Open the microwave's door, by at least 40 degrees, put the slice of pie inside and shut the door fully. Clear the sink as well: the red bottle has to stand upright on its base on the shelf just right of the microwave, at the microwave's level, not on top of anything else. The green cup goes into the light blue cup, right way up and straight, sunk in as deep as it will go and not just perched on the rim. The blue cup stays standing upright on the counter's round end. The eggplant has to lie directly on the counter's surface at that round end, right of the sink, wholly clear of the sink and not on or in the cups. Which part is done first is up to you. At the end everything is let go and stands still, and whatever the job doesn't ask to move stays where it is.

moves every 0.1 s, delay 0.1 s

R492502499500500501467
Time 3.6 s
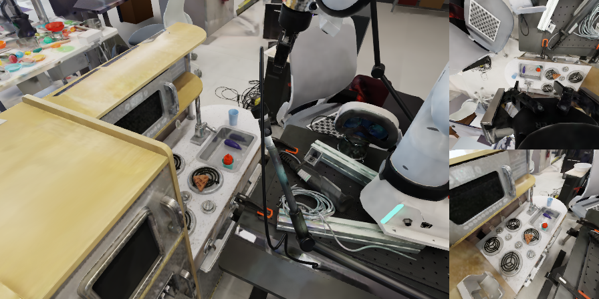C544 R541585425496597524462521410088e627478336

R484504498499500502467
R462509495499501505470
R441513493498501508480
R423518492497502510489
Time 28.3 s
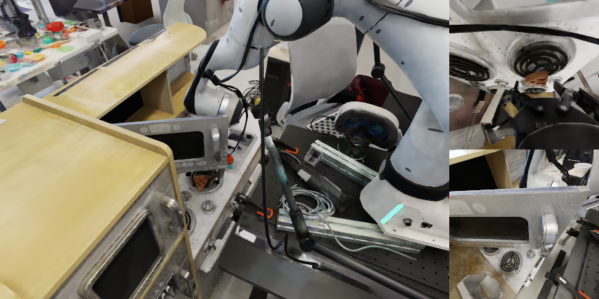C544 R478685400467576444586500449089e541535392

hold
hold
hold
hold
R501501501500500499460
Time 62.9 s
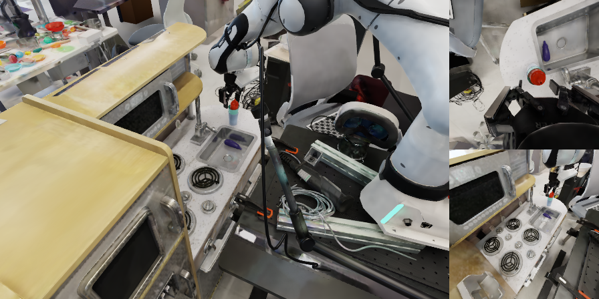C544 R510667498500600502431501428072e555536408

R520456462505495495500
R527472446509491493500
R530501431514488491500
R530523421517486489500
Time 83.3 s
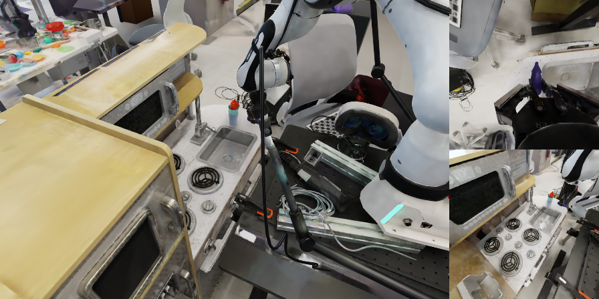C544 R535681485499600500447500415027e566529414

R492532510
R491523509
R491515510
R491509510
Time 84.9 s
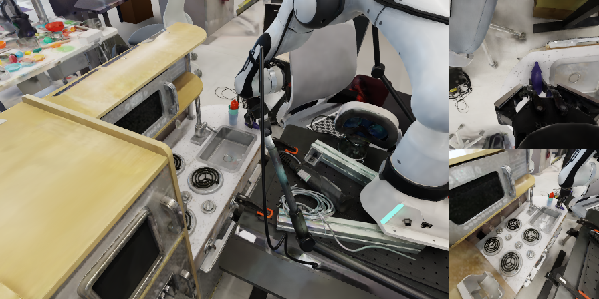C544 R533690489500600499449499414027e565539417

R501499498
R501499498
R501499498
R501499498
R501499498
R501499498
R501499498
R501499498
R501498499
R500498499
R500498500
R500498500
R500498500501500500527
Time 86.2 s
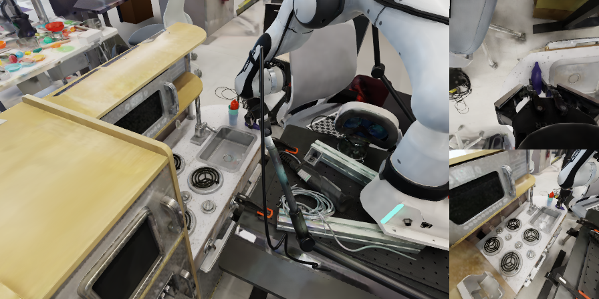C544 R533690488500600499449499414027e565539417

R500498500501500500527
R500498500501500500527
R500499501501500500519
R501499501501500500510
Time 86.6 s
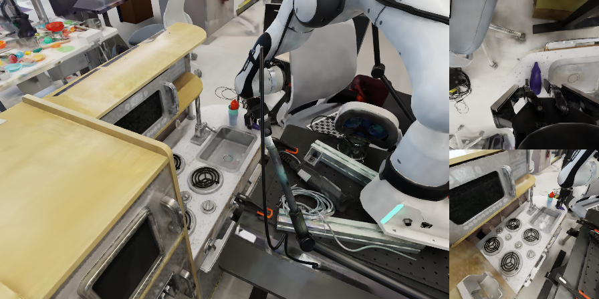C544 R533689488500600499449499414048e565539417

hold
hold
hold
hold
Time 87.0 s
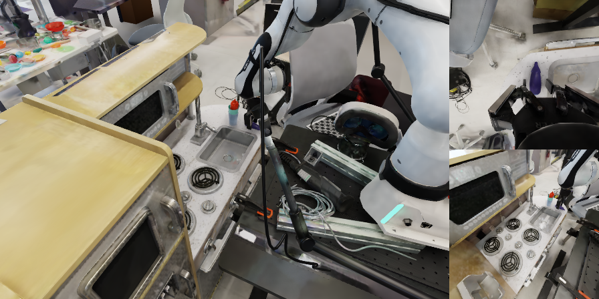C544 R533689488500600500449499414054e565538417

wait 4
R500499501
R500497500
R499491500
R499486500
R500467499499502499500
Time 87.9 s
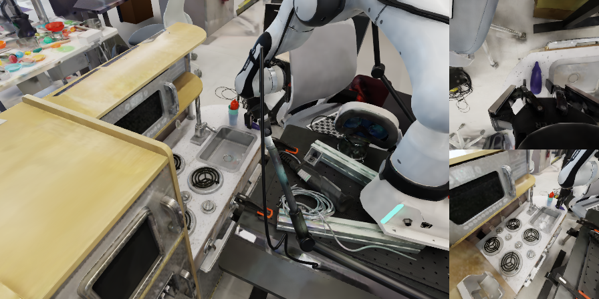C544 R533688489500600500449500414054e565537417

R501450498499504499500
R502448494496518499500
R502452489494532499500
R503465485493542499500
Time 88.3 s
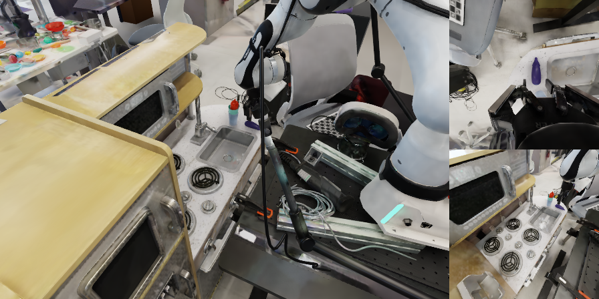C544 R533677490500600501441501420054e565530414

R502478484492547499500
R502486484492549499500
R501490485492550500500
R501490487492550500500
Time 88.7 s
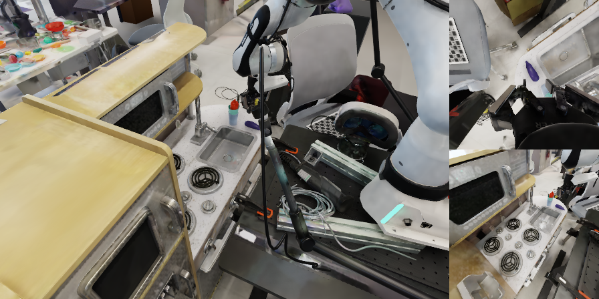C544 R534669488500600496410498456054e563524410

R500489488492550500500
R499488488492551500500
R498487488492551500500
R498487487492550500500
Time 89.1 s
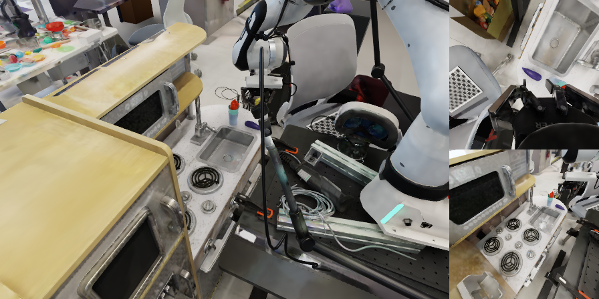C544 R535666486498600492400498507054e561522407

R497487487492550500500
R497487487493550500500
R497487487493550501500e501488493
R497487486492550501500e502487493
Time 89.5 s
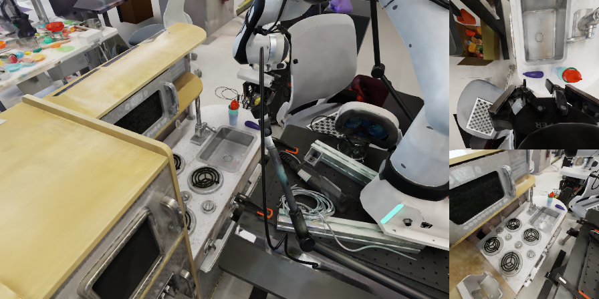C544 R535663485494599490417500556054e559520405

R497487486492551502500
R497486487492550503500
R496486487492550504500
R493487489492548508500
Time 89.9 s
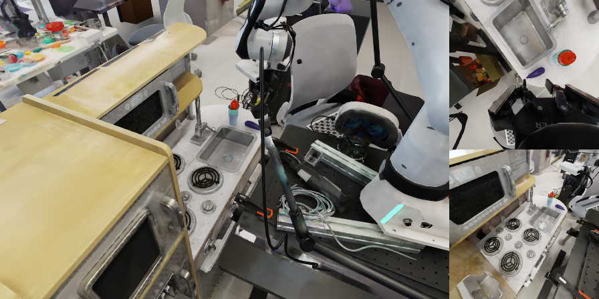C544 R536660483488599491456503590054e559517403

R491488491493547512500
R489490495496541519500
R489492500499537523500
R487495503502529527500
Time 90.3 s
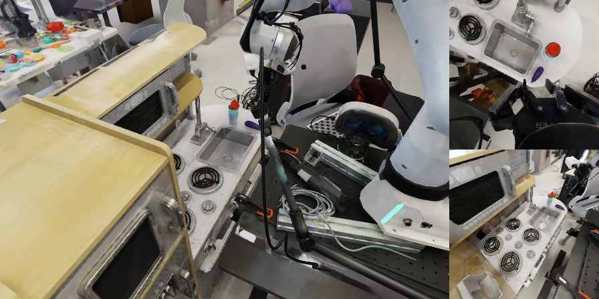C544 R534657482473596496501505600054e561513402

R487495506504521529500
R486496509507514530500
R485495512509510530500
R483496515512508532500
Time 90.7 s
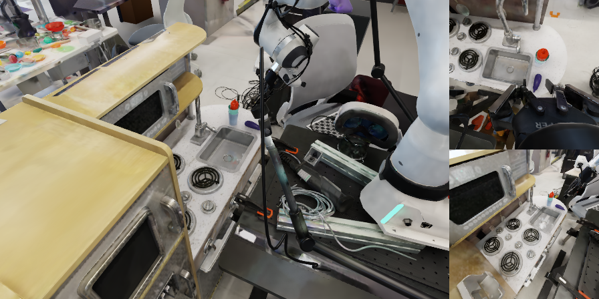C544 R532658483449586508524505597054e570512407

R480496516513506534500
R480498517514505533500
R482501518513505531500
R483503517512505526500e530529527
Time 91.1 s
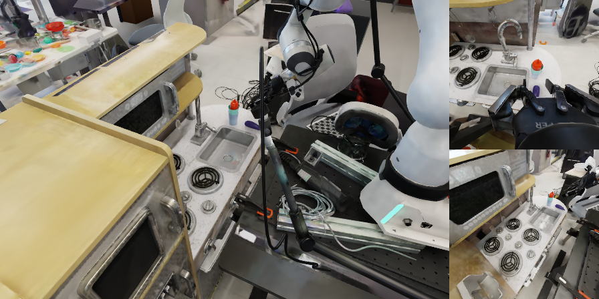C544 R529657486427565521530503595054e579514413

R484503516511504523500e526529524
R485501516509503517500
R487500517507503513500
R488499517505503509500
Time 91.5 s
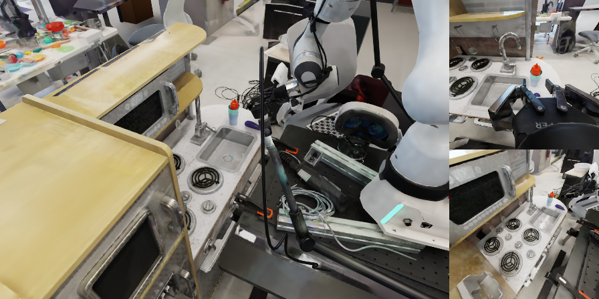C544 R527658486417549528533502594054e585519418

R488498515505502507500
R489498514504502506500
R491499514504501505500
R492500514504502505500
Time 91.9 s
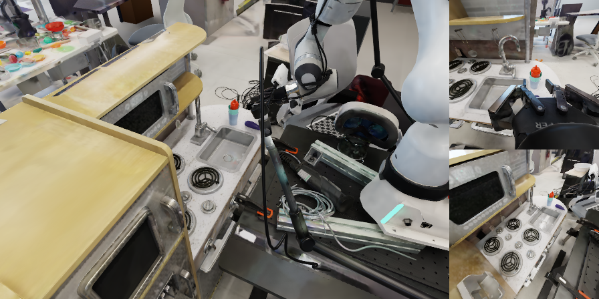C544 R526657487416545529534502594054e586520419

R494501512503501504500
R497502508502501502500
R499502504
hold
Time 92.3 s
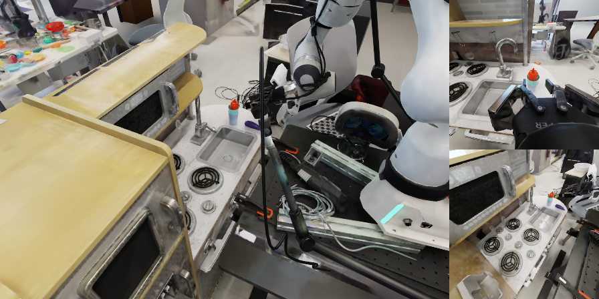C544 R524658490415542532535500594054e587523421

hold
R499498498
R500498498
R500499498
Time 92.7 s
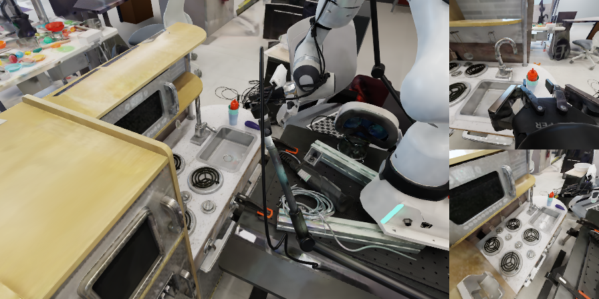C544 R524658491415541532535500594054e587523421

R500499498
R500499498
R500499498
R500499498
R500499498
R501499498
R501499498
R501499499
R502499499
R502499499
R502499499
R502499499
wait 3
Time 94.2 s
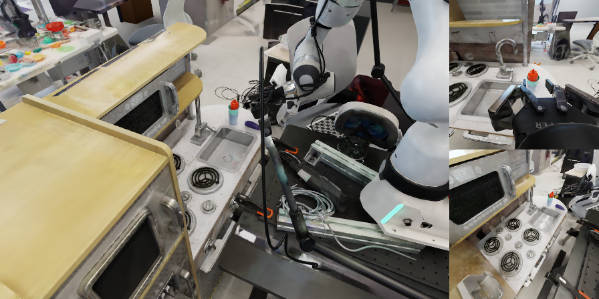C544 R524657490415541532535500594054e587523421

hold
hold
hold
R498502501500500501518
R496502502500500501518
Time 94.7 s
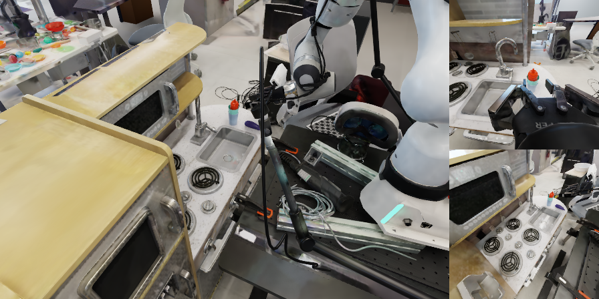C544 R524657490415542532535500594055e587523420

R491505504500500501516
R487507506500500501506
R478512511
R470518516
